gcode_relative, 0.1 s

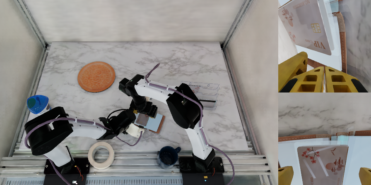R 246 -48 28, -10 -19 -98, -36 -91 22, 79. L 225 18 18, 57 -36 -74, -60 43 -68, 0. Camera -164 -6 944, 51 -2 -86, -1 -100 1

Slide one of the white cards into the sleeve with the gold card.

T1 G91 G1 X0.0 Y0.0 Z0.0 A0.0 B0.1 C0.0 S67.8
T2 G91 G1 X0.0 Y0.0 Z0.0 A0.0 B0.0 C0.0 S0.1
